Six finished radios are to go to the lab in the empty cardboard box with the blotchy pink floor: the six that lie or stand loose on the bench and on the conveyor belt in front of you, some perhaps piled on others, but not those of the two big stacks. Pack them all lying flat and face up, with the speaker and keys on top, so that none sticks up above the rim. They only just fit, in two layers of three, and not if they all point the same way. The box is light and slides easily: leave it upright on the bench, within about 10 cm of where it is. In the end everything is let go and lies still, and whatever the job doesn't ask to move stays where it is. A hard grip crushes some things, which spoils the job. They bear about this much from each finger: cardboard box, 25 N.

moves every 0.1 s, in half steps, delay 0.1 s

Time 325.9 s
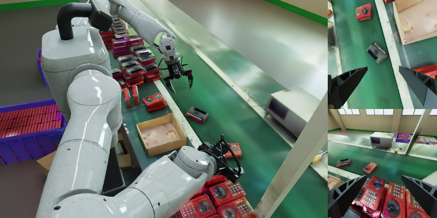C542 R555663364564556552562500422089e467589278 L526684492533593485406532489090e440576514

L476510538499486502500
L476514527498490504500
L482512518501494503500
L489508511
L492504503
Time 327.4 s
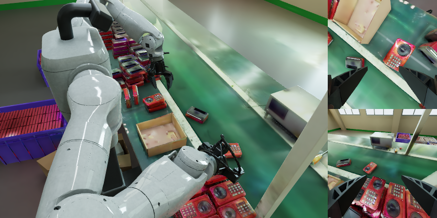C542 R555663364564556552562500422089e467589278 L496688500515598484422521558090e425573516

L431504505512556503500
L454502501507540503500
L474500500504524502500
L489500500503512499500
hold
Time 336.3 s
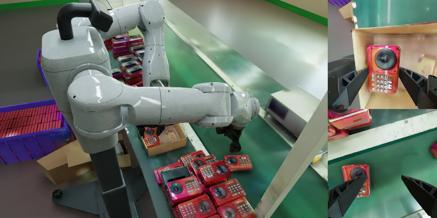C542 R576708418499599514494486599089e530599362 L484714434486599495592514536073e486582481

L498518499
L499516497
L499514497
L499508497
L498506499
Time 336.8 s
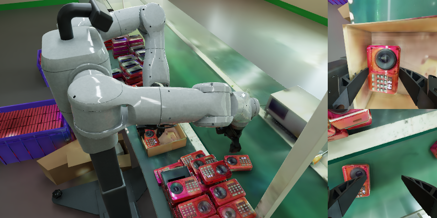C542 R576708418499599514494486599089e530599362 L484717433486599495592515536073e486584480

L500500500
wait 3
L502500501500500500514
L502502501500500500505
hold
hold
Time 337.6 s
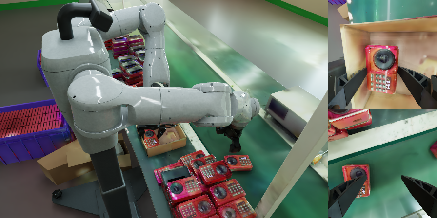C542 R576708418499599514494486599089e530598362 L484717434487599495592514536079e486584480

hold
hold
R508502480491500494500 L500492500
R516504461482502491500 L500482500
R524504434472504484500 L500458500
R531506418465504479500 L503440499
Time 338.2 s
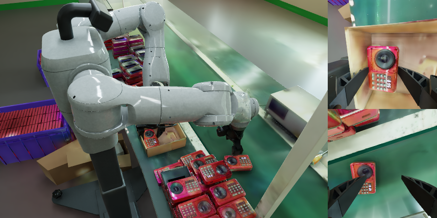C542 R579708412505600505495496600089e530598362 L483715434486599495592515536078e486582480

R522506435472502484500 L507426499
R511504461482502491500 L508420501
R504500484491500496500 L509438499
R502500496 L509460499
L504482500
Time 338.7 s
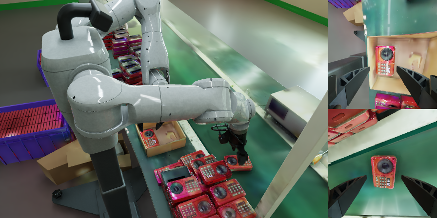C542 R583709400514598487497514599089e530597363 L483699434486599495592515536078e482570483

L504492502
hold
hold
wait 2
R502512496
R502524496
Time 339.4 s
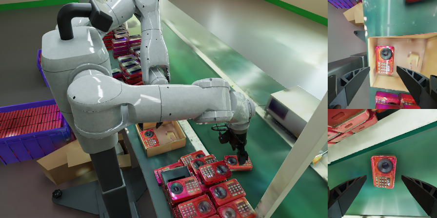C542 R583710400515598486497514599089e530598364 L484697434486599495592515536078e481568484

R504538495
R506546496
R504536495
R503522497
R504508500503502499460
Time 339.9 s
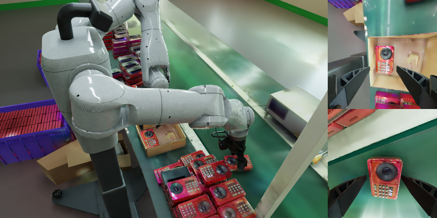C542 R584719399514598486497515599089e528605366 L484697434486599495592515536078e481568484

R502504501502502501460
R500500500500500500460
R501500498500500500460
R501500498500500500460
R501500498500500500460
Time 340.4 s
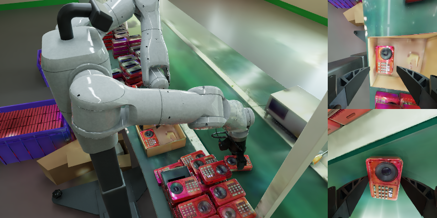C542 R584719399514598486497514599072e528606367 L484697434486599495592515536078e481568484

hold
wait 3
R500482500 L501502518503486499512
R500466500 L505502536505474498512
R500432504 L506504571510452497507
R497408507 L509504596512434496500
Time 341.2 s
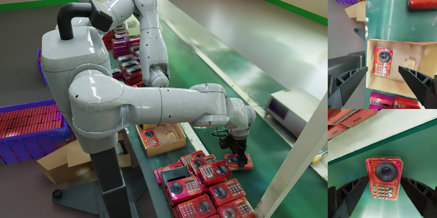C542 R584714398514598486497515599072e529601365 L485697439488599496586512549088e478568488

R490394515 L510504608513426494500
R478396517503498499490 L511504610513424494500
R440418532502490501490 L511506612513424494500
R408438545500486500490 L513506613514424493500
R384460557501484503490 L511504612516426493500
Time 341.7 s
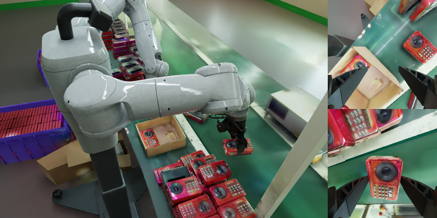C542 R576691403516598487494515599072e531582358 L487699466494600502536501593089e463568502

R382468556501484503490 L511504612515426495500
R378480556500482500490 L513504611513426494500
R376488560500482500490 L513506613516424493500
R373502557499482502490 L507528595513440494500
R378512556500482500490 L500550574508458497500
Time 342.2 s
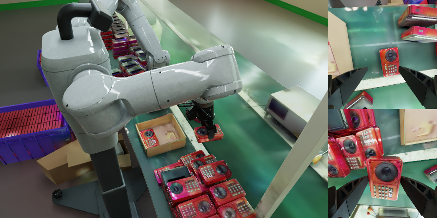C542 R546686416517598489482514597072e529574362 L491700493495599511469488594089e453569508

R376526556499480502490 L491550539504478502500
R377534554499482502490 L491538516501494503500
R387534549499484502490 L497518503
R393534545499484502490 L499506502
R424524534500488500490
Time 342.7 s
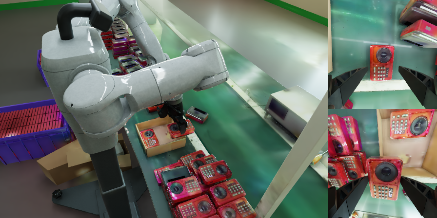C542 R517693429518598491469514594072e526578377 L490708501493599512456487589089e454575509

R450514523500492500490
R480504511
R491500505
R498498504
R498498504
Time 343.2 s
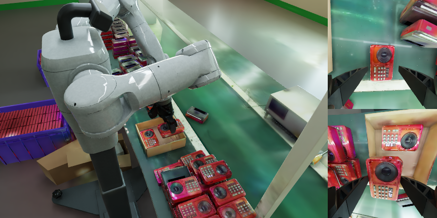C542 R509696433518598492464514592072e523582384 L490708501494599512456486589089e455575509

R498498504
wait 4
R494506498500502500490
R489510495500506500490
R487516495
R490518494497504501490
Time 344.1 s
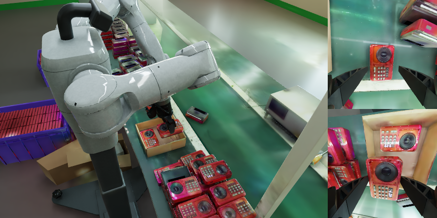C542 R507697433518598492466514593072e523583385 L490708501494599512456486589089e455575509

R495518496
R499518497
R503520499
R502522501
R504520500
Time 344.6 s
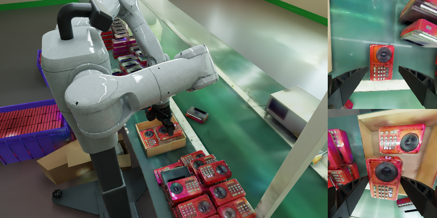C542 R507701432518598491468515594072e522586386 L490708501494599512456486589089e455575509

R507518499
R509518499
R509518499
R506518496
R503518493
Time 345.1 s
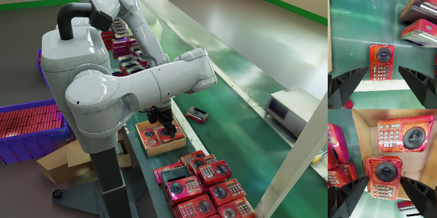C542 R509706432518598491468515594072e522589387 L490708501494599512456486589089e455575509

R501520492
R502520494
R502520496
R499520497
R498520499
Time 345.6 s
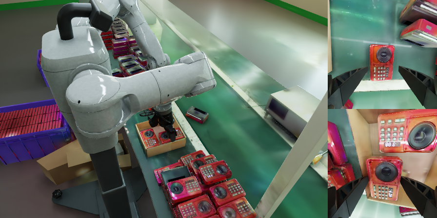C542 R509710431518598491468515594072e522592387 L490708501494599512456486589089e455575509

R498520499
R498520499
R499520497
R501520498
R501518498
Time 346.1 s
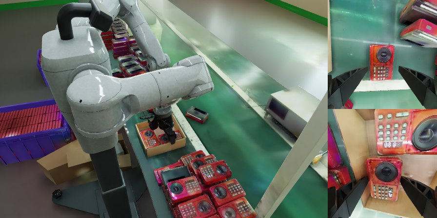C542 R509715431518598491468515594072e521595388 L490708501494599512456486589089e455575509

R498516499
R498514499
R498510499
R499506497
R500500500
